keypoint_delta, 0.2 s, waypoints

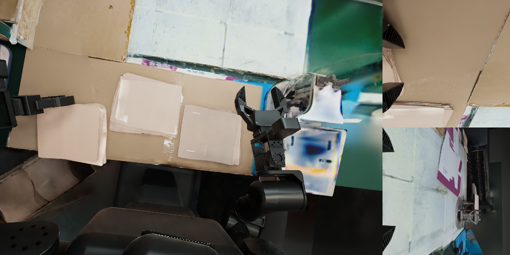R 292 612 130, -1 31 95, 100 2 1, 94. L -301 772 93, 61 76 23, 79 -61 -8, 50. Camera 808, 15 99 0, 99 -15 0

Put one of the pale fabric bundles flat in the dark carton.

L502507469496503501496503494
